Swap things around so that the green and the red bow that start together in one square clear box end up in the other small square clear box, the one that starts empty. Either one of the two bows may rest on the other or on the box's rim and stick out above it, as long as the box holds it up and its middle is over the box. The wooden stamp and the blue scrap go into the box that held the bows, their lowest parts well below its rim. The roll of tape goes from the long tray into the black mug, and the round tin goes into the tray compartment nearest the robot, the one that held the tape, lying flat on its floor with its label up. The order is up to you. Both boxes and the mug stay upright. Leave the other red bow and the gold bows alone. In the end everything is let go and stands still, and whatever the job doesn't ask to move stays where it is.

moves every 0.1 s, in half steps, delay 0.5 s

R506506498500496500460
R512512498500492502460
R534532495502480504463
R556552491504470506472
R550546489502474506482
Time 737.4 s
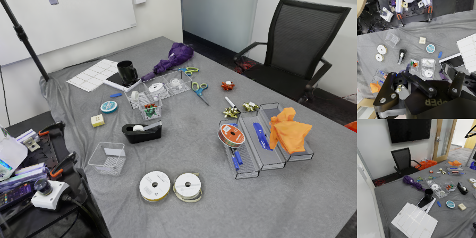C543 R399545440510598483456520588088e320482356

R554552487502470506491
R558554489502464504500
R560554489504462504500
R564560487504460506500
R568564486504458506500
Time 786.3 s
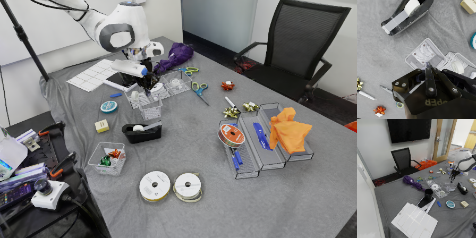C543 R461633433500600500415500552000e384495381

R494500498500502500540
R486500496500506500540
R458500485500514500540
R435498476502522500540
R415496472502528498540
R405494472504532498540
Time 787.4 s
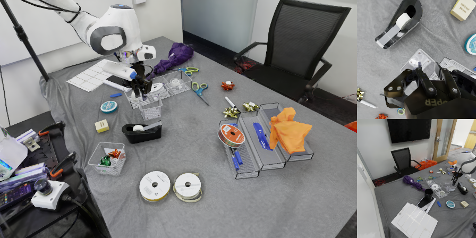C543 R452634428499600498420500560042e379492379

R428492486506526498500
R426492486504526496500
R424494484504528496500
R418498484504530496500
R432496488506526496500
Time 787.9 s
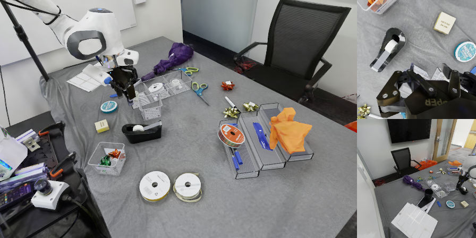C543 R437634422499600498430501572072e369486377

R440496491506524496500
R450494495506522496500
R456496497504520496500
R464496501504516496500
R472494505504514496500
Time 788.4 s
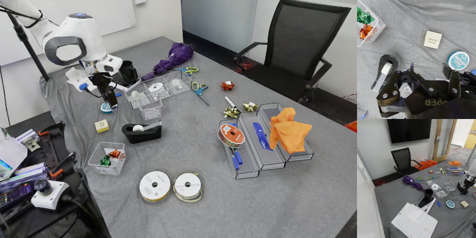C543 R421635416498600498443501582072e360483375

R478494507506512496500
R482494510506512496500
R484494512504510496500
R484494512504510496500
R486494514504510496500
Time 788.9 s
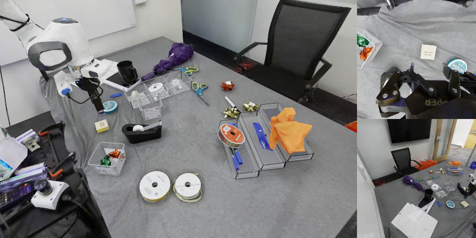C543 R413636413498600498451501587072e354481374

R490492514506508496500
R496492516506506498500
R502492518506504498500
R504492518504502496500
R506492518
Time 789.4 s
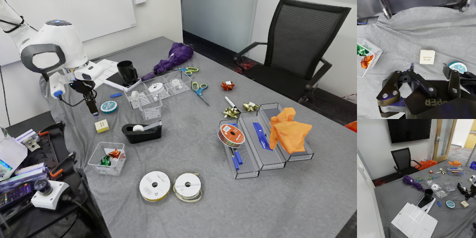C543 R408637411499600498455501589072e351481373

R506492518
R504492514
R502494510
R502496506
hold
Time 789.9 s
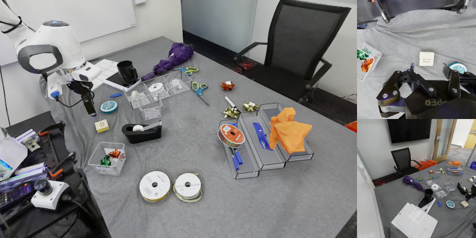C543 R407637411499600498457501590072e350480373

hold
hold
hold
R500510500
R502516500
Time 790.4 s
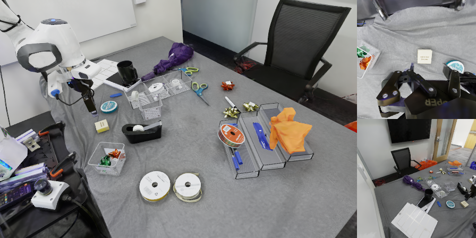C543 R407636413500600500458500591072e349480373

R504542502
R506564502
R506590500
R510606498
R512604498500498506500
R512596504500498506500
R512578506500498506500
R512564506
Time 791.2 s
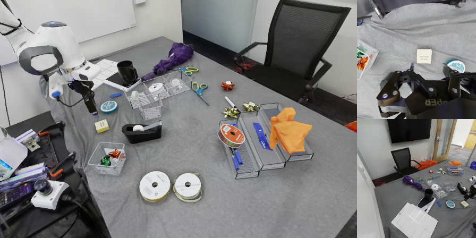C543 R408639414502600500458501591072e354482375

R510550504
R508540500
R506532498
R506526496
R508522496
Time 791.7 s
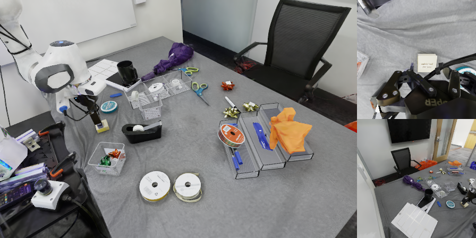C543 R407653413501600501459499591072e371488380

R508518496
R508516498498496502460
R508514498498496502460
R508514498498496502460
R506514496496498502460
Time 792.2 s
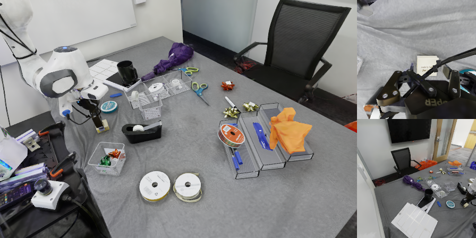C543 R407657413500600501459499591072e376491384

R506512494498498502460
R504512492498498502460
R502504492498500502460
R502496492
R500470492
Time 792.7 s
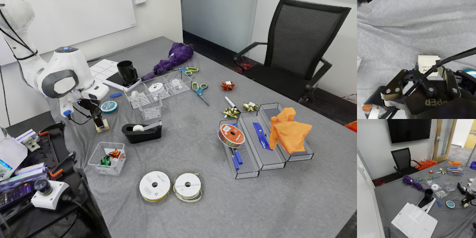C543 R408657414500600501458499591051e376491384

R498446492
R498402490496496502490
R500364486496490498490
R514342484496476496490
R522336481494466496490
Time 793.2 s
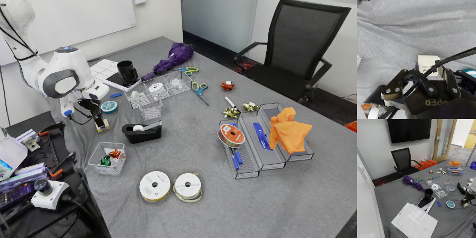C543 R408657414501600501457499590051e375491383

R540368487494464496490
R556404497496466496490
R566438512500470500490
R574468518500472502490
R582484522500472504490
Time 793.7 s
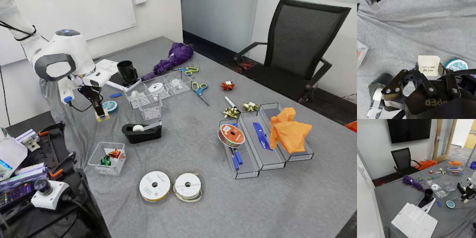C543 R411642417498600502454497589051e364484376

R587496524500474504490
R589502528500474506490
R591504530498474506490
R591504532498474506490
R591504534500472506490
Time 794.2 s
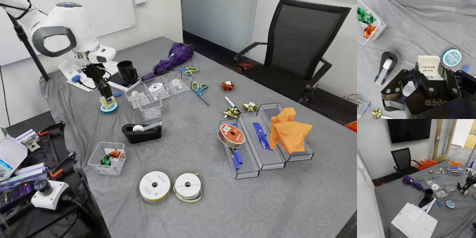C543 R423626419502600500439501579051e351481374

R589504534500472506490
R583506532500472506490
R565504524500476506490
R552512519500478506490
R540518515498480504490
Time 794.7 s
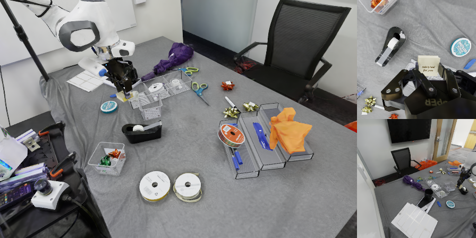C543 R442626425502600500428502570051e366485375

R530520513498482504490
R524518513498484504490
R518514510500484504490
R516508510500486504490
R514506508500486504490
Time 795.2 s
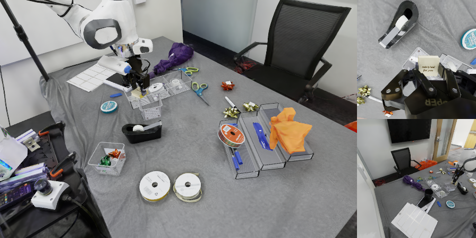C543 R454628430502600501421501562051e377490377

R512504508500486502490
R512504506498486502490
R508502506498488502490
R504500506498490502490
R500496504500492504490
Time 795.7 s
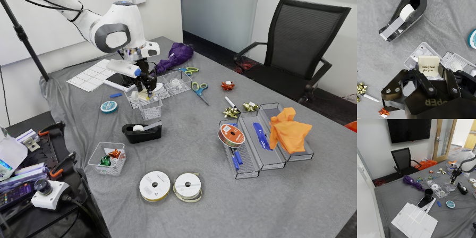C543 R459632432501600501418500557051e383494378

R496494504500492504490
R496492502500492504490
R494492502500492504490
R494492504500494502490
R494494504
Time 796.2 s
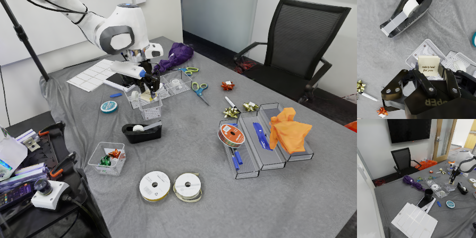C543 R462634432501600500417501555051e386496378

R494494504
R494494504
R494494502
R496494500
R498496498
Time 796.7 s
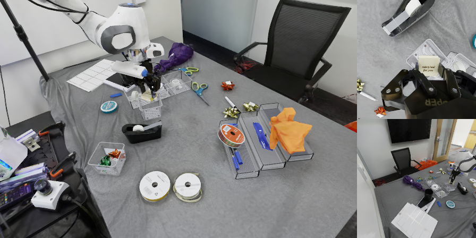C543 R462634432501600500415501552051e386496378

R498496498
R498498498
R496498498
R496500498
R496500498
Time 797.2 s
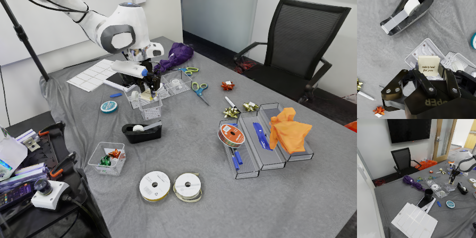C543 R461633433500600500415500552051e386496378

R496502498
R496502498
R496502498
hold
hold
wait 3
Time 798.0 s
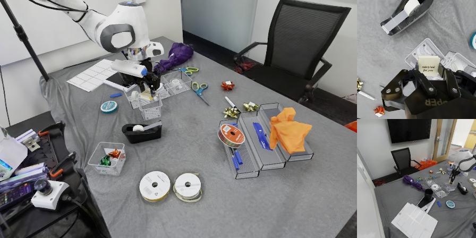C543 R461633433500600500415500552051e385496378

R502508500
R504518502
R504544504
R508570508
R510586510
R514594512
R516582510
R520568510
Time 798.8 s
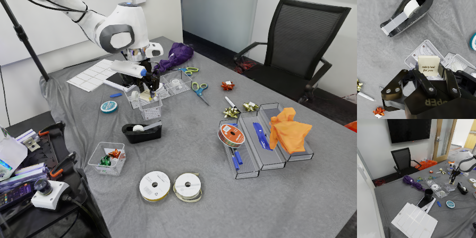C543 R460634432499600500415500552051e386496378

R522550513
R522540513
R522532513
R520528512
R520524512
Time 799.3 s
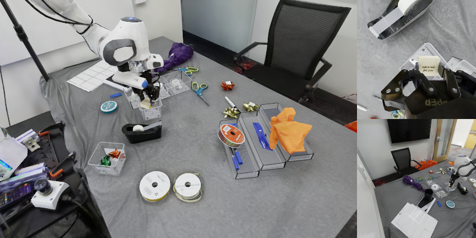C543 R459646432498600500414498552051e391500380

R520520512
R520520512500502496514
R522518513500502496508
R518518510500502498508
R512514508
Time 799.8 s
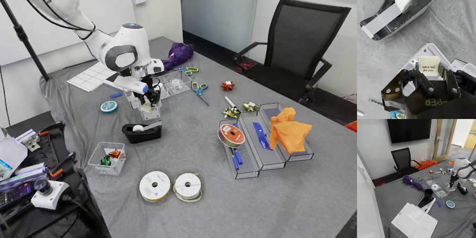C543 R459649431498600500414498552051e393503381

R506500504
R502486502
R496452498
R490422496
R478382503498490500500
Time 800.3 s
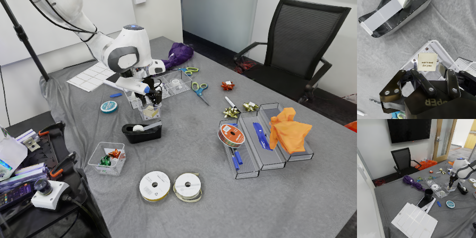C543 R461651432500600500415500552059e394504382

R466352511498480502500
R443366525498474504475
R423394532498472506475
R409426538498472508478
R422456520498478508487
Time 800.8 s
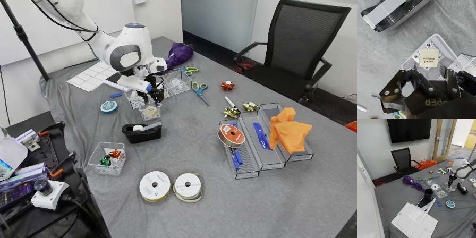C543 R463648434501600501415501552059e394504382

R421472524498478508500
R419480530498478508500
R415482536498478508500
R421480528498480508500
R432490518498480506500
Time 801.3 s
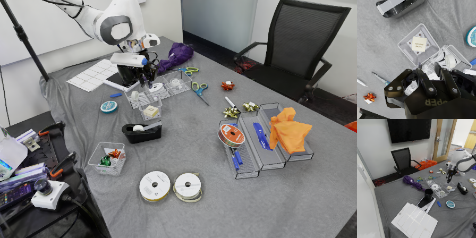C543 R457628446503600500408503539034e384495381

R442498509498482506500
R450504503498484504500
R456506501498484504500
R462506499498486504500
R468506499498486502500
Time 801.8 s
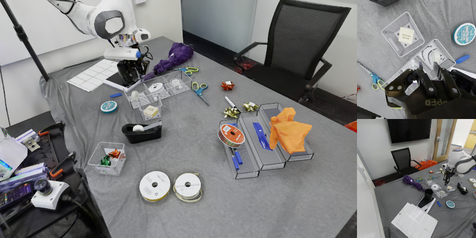C543 R448628455502600501405502531033e381494383

R472506499500486502500
R474508499500486502500
R476508499500488502500
R478508497500488502500
R480504496500490502500
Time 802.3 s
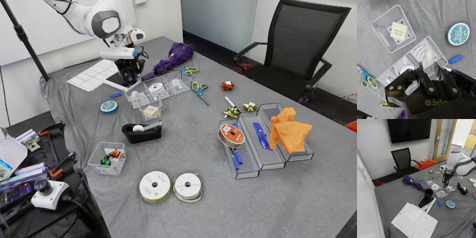C543 R442630459501600500403501525033e381494385

R484500494500490500500
R486498492500492500500
R488496492500492500500
R488496490500492500500
R488496490500492500500
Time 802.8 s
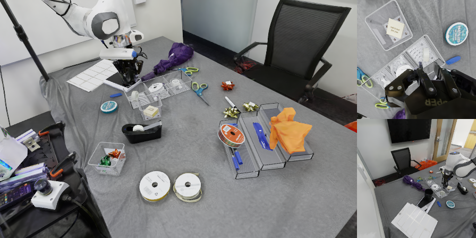C543 R440631460500600500402500522033e381495386

R488496490500494500500
R490494490
R494492490
R496490492
R498492494
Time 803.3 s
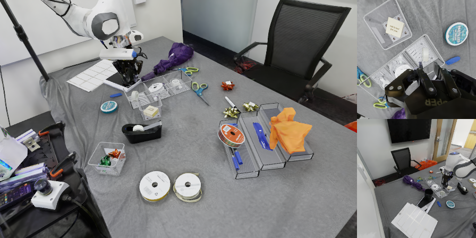C543 R439632461500600500402500520033e381495386

R500496496
hold
hold
hold
R498502504
